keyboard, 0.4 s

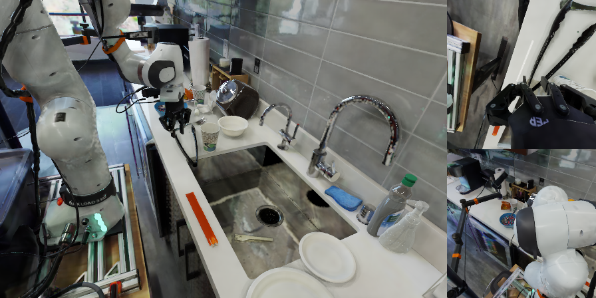R -159 524 866, 3 100 0, 72 -2 70, 41. Camera 803, 3 56 82, 100 -6 0

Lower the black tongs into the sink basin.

> f15 w13 e8 x1
